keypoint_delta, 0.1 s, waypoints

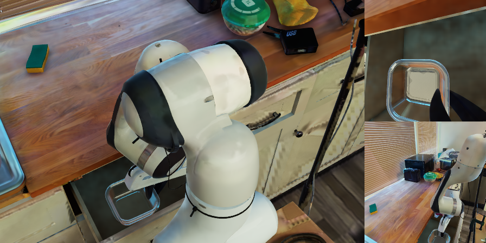R -84 1119 613, -29 95 -12, 83 31 47, 8. Camera 1212, 0 79 61, 100 0 0

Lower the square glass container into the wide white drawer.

R495534511514503493500498485
